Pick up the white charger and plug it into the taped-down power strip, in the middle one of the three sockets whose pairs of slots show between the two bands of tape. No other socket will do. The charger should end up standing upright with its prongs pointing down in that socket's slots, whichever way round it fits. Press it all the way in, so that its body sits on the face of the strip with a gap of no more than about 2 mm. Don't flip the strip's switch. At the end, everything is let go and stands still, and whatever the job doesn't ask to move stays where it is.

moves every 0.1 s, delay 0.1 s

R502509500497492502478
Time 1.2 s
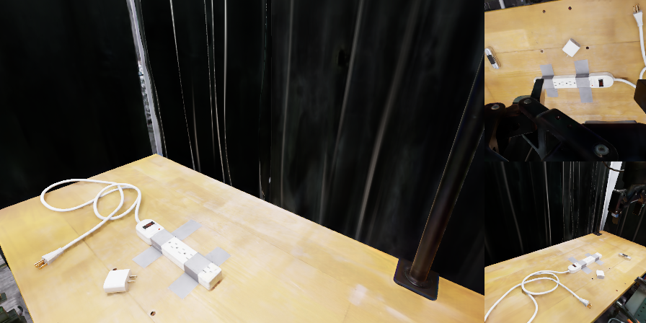C526 R400526329527596493437523574088e341454221

R505518501495485504478
R507526501493478505481
R510530502492475506492
R511531502491473506500
R511530502491473506500
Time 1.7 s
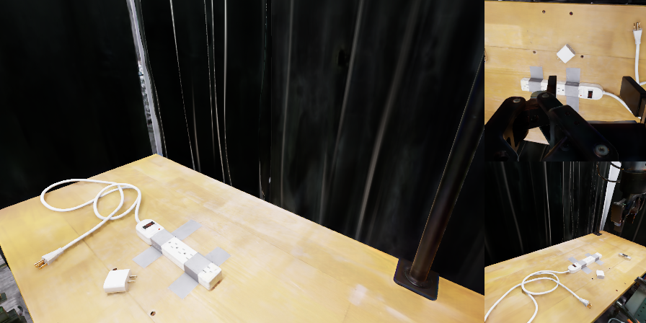C526 R402534329523597491421524556066e345451223

R510530503491472506500
R510530503491472506500
R510530503491472506500
R511530503491473505500
R511530503491473505500
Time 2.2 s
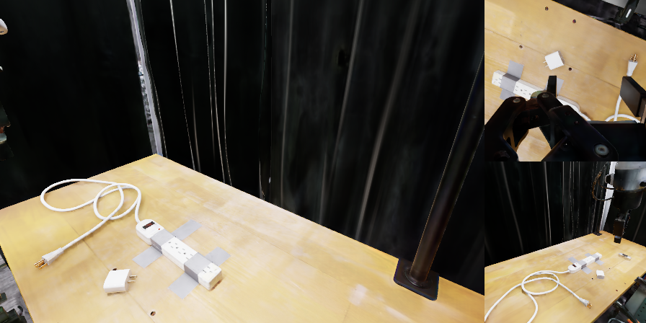C526 R405546329519597487405522523066e353446229

R511530503491472504500
R511531503491472504500
R511531503491472503500
R511531504490472502500
R511531504490472502500
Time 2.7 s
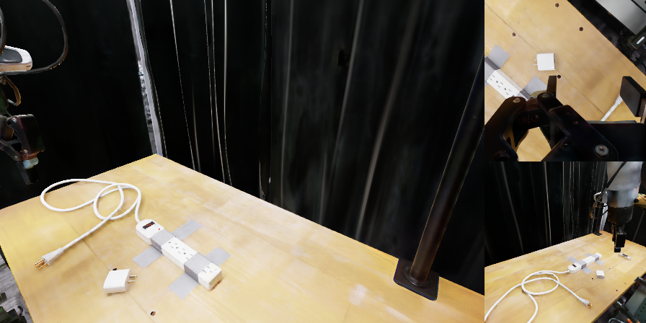C526 R408557329520596482402518488066e360441238

R510531504490472501500
R511531504490473500500
R511531504490473499500
R511532504490473498500
R510532504490472497500
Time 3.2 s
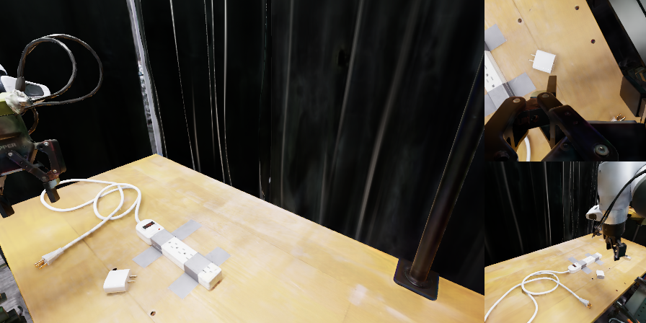C526 R411568330528593477412515454066e367438250

R509532504490472496500
R509531504490472496500
R510531504491473496500
R511531504491473496500
R512531504490473497500
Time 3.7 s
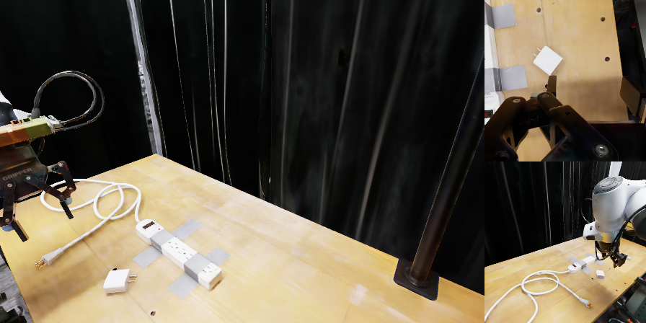C526 R414580330542588477434512426066e372438262

R511532504490473496500
R510532505491474496500
R510533506492474495500
R509533507493475495500
R509533509495475494500
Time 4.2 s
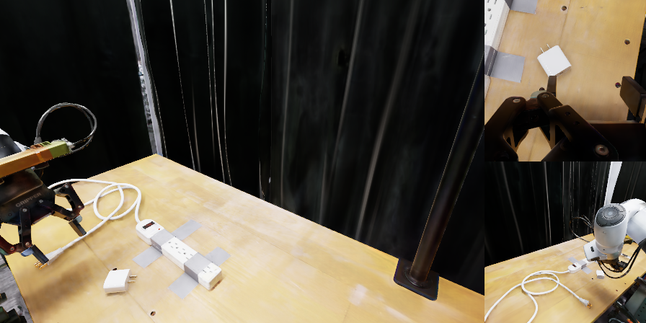C526 R418591330555582483465505407066e379440275

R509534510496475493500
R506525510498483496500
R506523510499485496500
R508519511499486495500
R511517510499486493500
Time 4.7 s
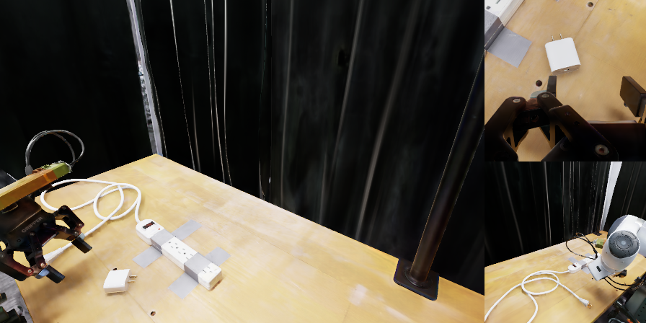C526 R420601331563578496491502400066e385443286

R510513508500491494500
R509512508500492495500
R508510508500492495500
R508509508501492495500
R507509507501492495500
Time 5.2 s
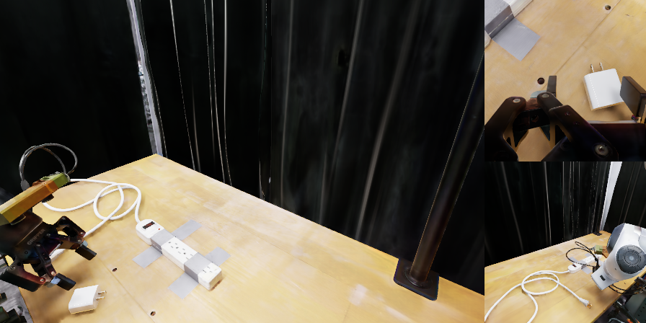C526 R421606331567574502504500400066e389446292

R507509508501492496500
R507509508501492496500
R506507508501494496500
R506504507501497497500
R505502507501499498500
